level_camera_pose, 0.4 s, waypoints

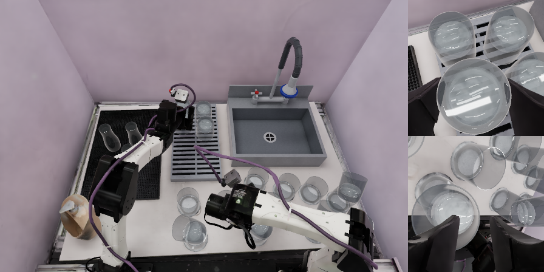R 178 764 247, 35 79 50, 76 -55 34, 37. L -79 787 649, 27 37 89, 96 0 -29, 70. Camera 934, 1 82 57, 100 -1 0
R544691312535579550576445534037 L480697412527537589596500471070

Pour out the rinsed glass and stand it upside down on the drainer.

R547695313533579551578446533036 L480707415528537588596498471029
